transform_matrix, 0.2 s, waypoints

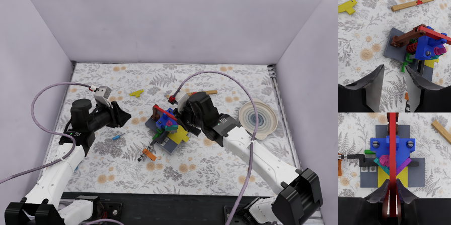R 334 -18 185, 46 60 -65, 80 -60 1, 10. L 355 200 183, 72 -52 -45, -33 -84 43, 34. Camera -5 10 909, 46 2 -89, 2 -100 0
right matrix: 0.385 0.798 0.464 0.334 0.527 -0.603 0.599 -0.018 0.758 0.013 -0.653 0.185; gripper: 0.010
left matrix: 0.606 -0.332 0.723 0.355 0.163 -0.838 -0.521 0.200 0.778 0.434 -0.454 0.183; gripper: 0.034

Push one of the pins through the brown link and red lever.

right matrix: 0.387 0.796 0.465 0.334 0.526 -0.605 0.598 -0.018 0.757 0.013 -0.653 0.185; gripper: 0.000
left matrix: 0.655 -0.394 0.644 0.352 -0.086 -0.886 -0.455 0.219 0.750 0.243 -0.615 0.152
